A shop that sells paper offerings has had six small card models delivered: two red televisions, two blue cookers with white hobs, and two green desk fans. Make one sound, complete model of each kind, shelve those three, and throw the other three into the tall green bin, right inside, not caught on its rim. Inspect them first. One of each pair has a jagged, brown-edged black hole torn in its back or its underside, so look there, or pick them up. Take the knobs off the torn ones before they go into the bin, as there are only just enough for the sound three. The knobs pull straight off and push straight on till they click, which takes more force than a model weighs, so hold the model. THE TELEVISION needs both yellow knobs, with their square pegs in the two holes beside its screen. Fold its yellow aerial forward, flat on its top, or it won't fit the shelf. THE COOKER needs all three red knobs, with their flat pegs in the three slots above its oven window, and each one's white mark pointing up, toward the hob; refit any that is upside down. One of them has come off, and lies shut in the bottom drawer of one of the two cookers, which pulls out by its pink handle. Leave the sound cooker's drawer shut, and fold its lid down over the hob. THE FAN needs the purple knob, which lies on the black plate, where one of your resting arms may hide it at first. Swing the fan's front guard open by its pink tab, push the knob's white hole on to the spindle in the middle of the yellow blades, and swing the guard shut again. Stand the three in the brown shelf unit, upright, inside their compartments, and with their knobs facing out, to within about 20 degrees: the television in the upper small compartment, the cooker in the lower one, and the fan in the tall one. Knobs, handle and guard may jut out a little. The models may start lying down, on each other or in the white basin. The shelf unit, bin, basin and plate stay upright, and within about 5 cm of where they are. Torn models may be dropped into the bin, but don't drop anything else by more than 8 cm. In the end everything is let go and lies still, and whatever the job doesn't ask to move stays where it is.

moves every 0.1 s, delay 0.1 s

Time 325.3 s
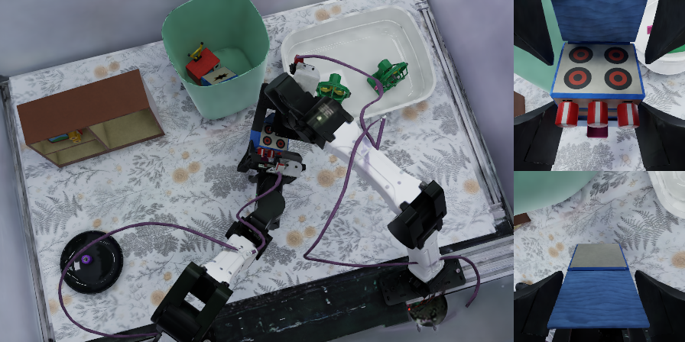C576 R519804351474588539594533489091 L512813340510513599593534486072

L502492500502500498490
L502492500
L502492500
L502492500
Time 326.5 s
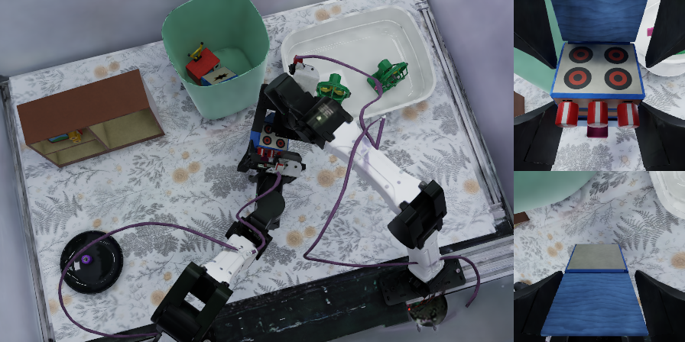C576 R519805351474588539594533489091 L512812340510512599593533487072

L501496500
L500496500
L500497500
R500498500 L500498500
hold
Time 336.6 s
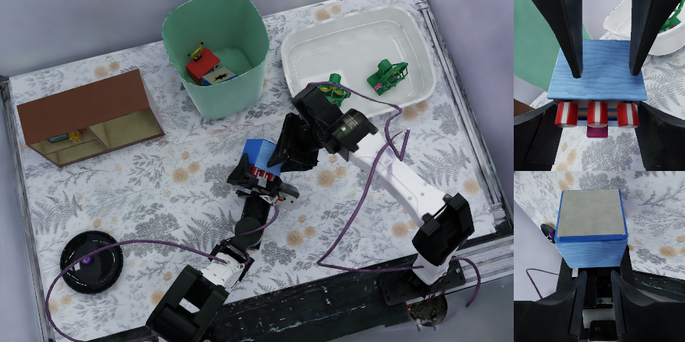C576 R518803328445583504581555477031 L508813331526501596580556478072

R508479499502499503500 L500498500
R507481499502499503500 L500498500
R507480499502499503500 L500498500
R506481500502499503500 L500498500
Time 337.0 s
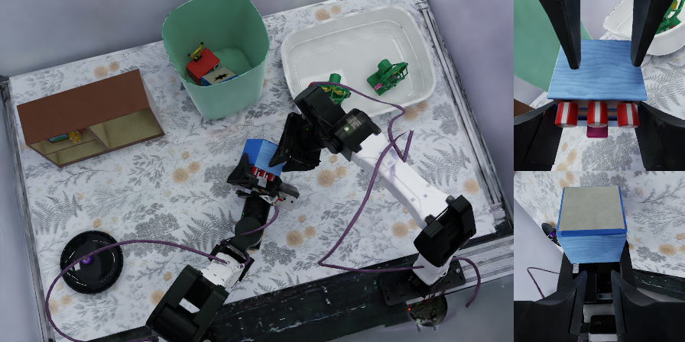C576 R519802328445583504581555477031 L508813331526501596580556478072

R503484500502499502500 L500498500
R501492499 L500498500
R500501498
R500505498 L500498500
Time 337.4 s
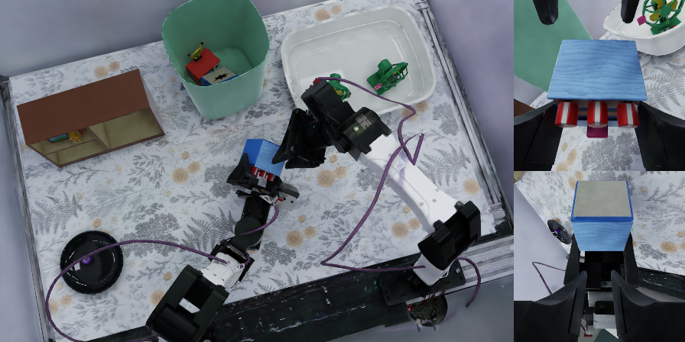C576 R520796328442581506579558479031 L508813331526501596580556478072

R499505499
R499505500
R499505500
R499505500
R499505500
R499505500
R499505500
R499505500
R499505500
R499504500
R499504501
R499504501
R500504501
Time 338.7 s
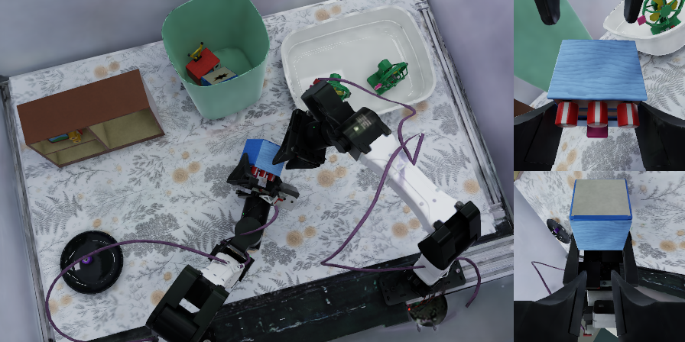C576 R520796328443582506579557479031 L508813331526501596580556478072

R500503501
hold
hold
hold
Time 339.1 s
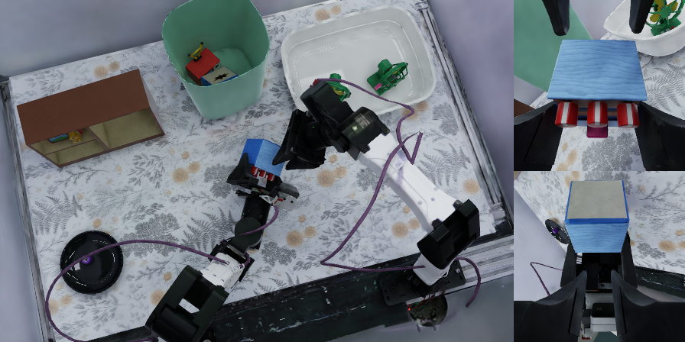C576 R520797328443582505580556479031 L508813331526501596580556478072

hold
R506502506503498497517 L485502499499498498490
R513504512506496493517 L470505497499496495490
R519506517509494489514 L457507495498494493490
R519502516508495490500 L462507496498495493490
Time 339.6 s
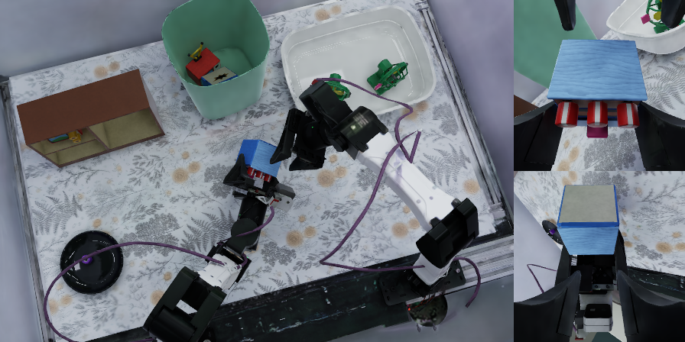C576 R521799329445584505582554481046 L504813330524501597581555479072

R523499518509495489500 L465506497498495493490
R526498518510494488500 L466506496499496492490
R528499520511493486500 L460509495498496491490
R525499516509495488500 L466509496498496493490
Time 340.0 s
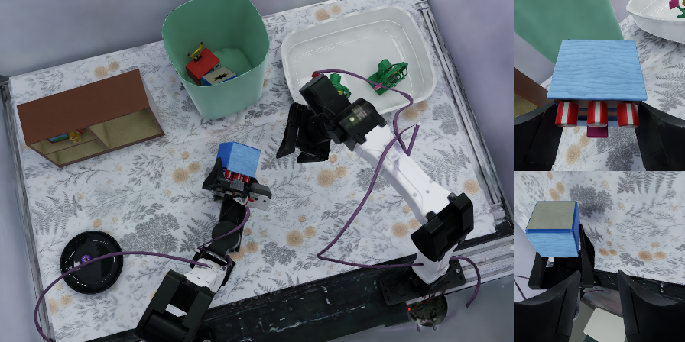C576 R525800333453588509587548489047 L491815330517501599585550485072

R526500516508494487500 L467508496498496492490
R528500517508494487500 L468507496499497492490
R530499521509493485500 L460510495498496491490
R527499517508494488500 L466509496498496492490
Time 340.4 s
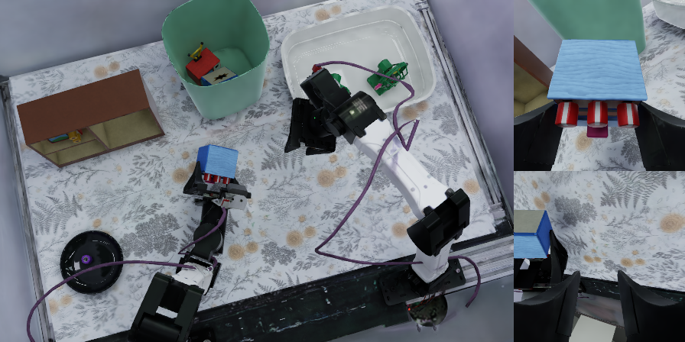C576 R531802339463592513593538497047 L477817329509502600590543491072

R528498517508494487500 L468509496498497492490
R529499517508493486500 L469508496499497492490
R531498521509493485500 L461510495498496491490
R527498519507494487500 L468510496498496492490
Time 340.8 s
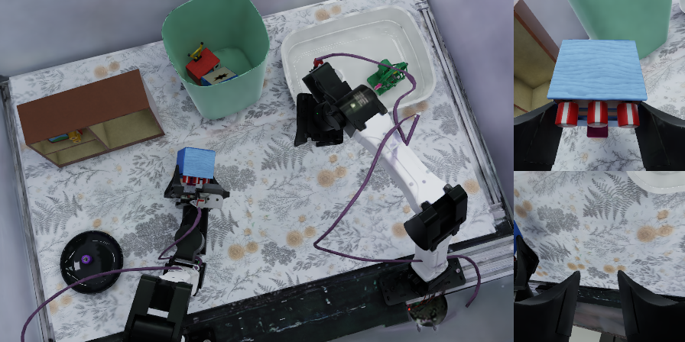C576 R537803343472595517596527505047 L465819328502502600593536497072

R528498519507494486500 L469510495498497492490
R529498519507493485500 L470510495498498492490
R532498522508492484500 L461513494498496491490
R529497518507494486500 L468512495498497492490
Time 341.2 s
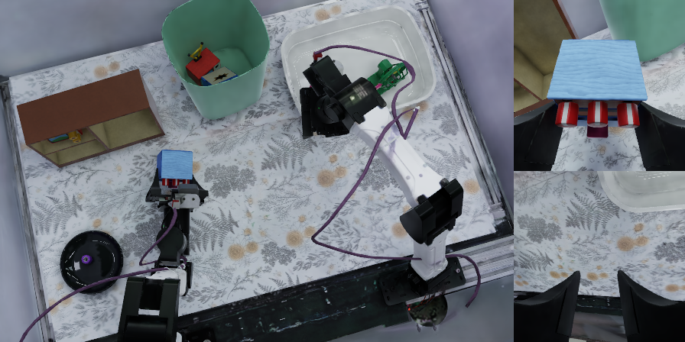C576 R541804348480596520598518511047 L455820327497503600595531502072

R530497519507494486500 L470513495498497492490
R530496520507494485500 L471517495497498492490
R531496524508492484500 L463521494495496491490
R528495521507494486500 L469522494495497492490
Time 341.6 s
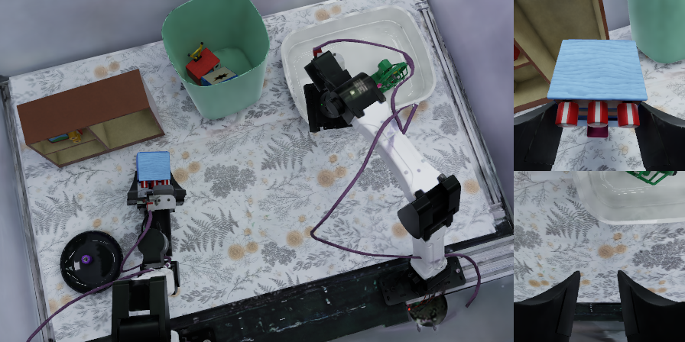C576 R547805353490597524598506518047 L443819327490501600597524509072

R529496521506494485500 L470524494494497491490
R530495522507494485500 L471525495494498490490
R531495526507493484500 L463526495494496490490
R528495521506494486500 L469524497495497491490
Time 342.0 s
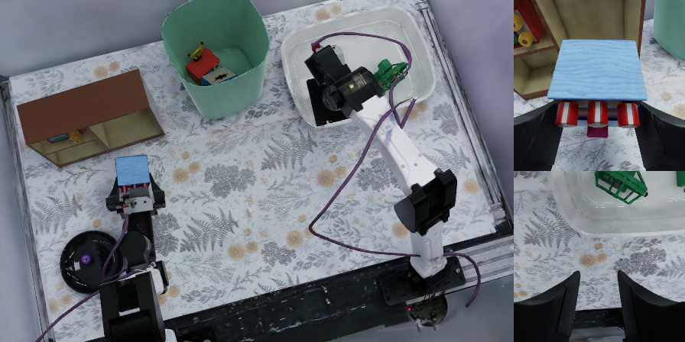C576 R552807358499596528597494524047 L432822324484504599597518515072

R528494523507494485500 L470523499496497491490
R528494524507494485500 L469522500496498490490
R529494528508493483500 L461522499497496490490
R525493527508494486500 L468519499497497491490
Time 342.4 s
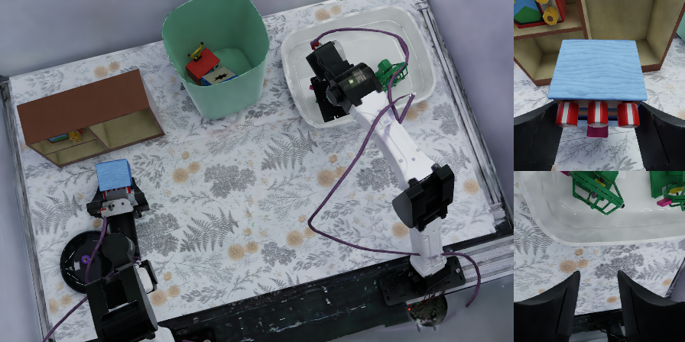C576 R558809363510595531593480531047 L418826323477507597597511522072

R526494529508494486500 L469524498496497491490
R526492530508494485500 L470526498496498490490
R528492533509493484500 L462530497495497489490
R524492528508495486500 L469528497495497490490
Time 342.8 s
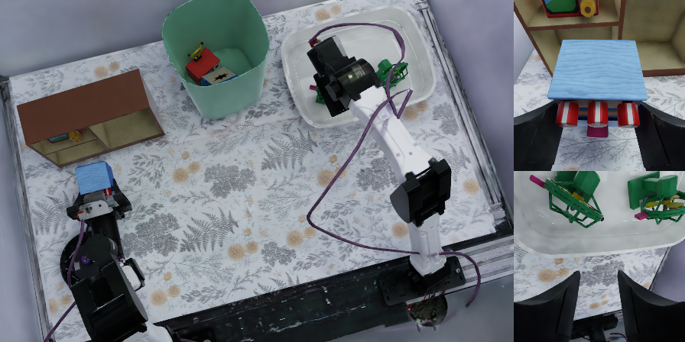C576 R563810369519592535588468536047 L407828322472508596596506528072

R527493532509494483500 L483525504495500492490
R531494537509493479500 L496523512495502494490
R533499543509491475500 L501521513495503495490
R534502544509491474500 L502521509495502495490
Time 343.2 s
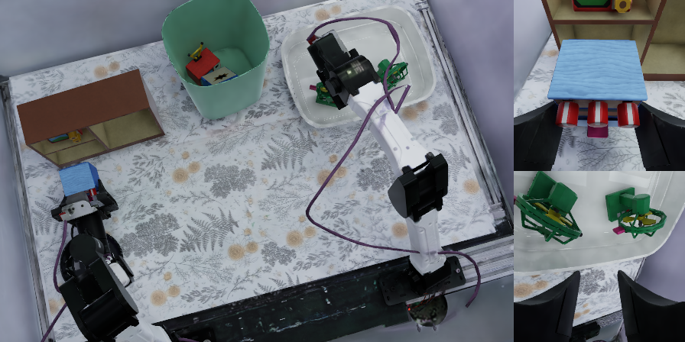C576 R569812377530587540579454541047 L401829323469508595595503530072

R527497535508493479500 L504521504495502495490
R523495530508494480500 L504521502495502495490
R519497524507495481500 L504521502495502495490
R518501520505496483500 L504521502495502495490
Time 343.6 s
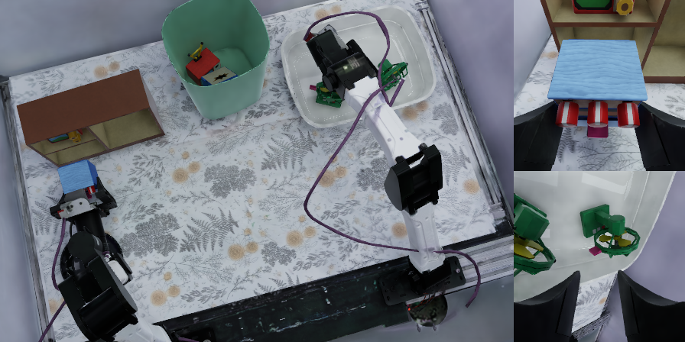C576 R573814384538580547568441544047 L401830323470509595595503530072

R516506515503498487500 L504519502495502495490
R514505512503500491500 L503512502497501497490
R513503510503501493500 L502504502
R513499508503502495500
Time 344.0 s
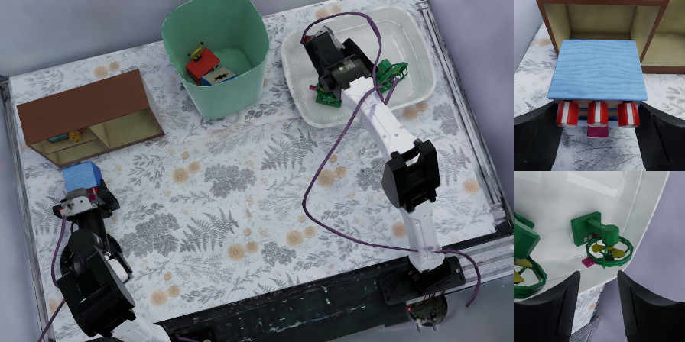C576 R574818388543575549560435546047 L402835323471514595596500529072

R514500507503502495500
R514502506502502495500
R514503506502502495500
R514503506502502496500
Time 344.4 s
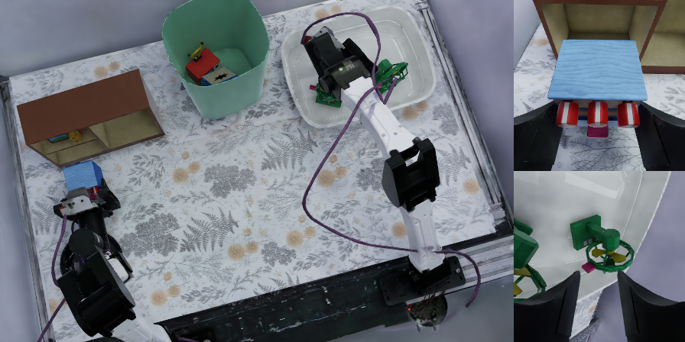C576 R575820389544575550560434546047 L403835324472514595596500529072

R513501506502502496500
R513499504502502496500
R511496504502502496500
R511495503502502496500
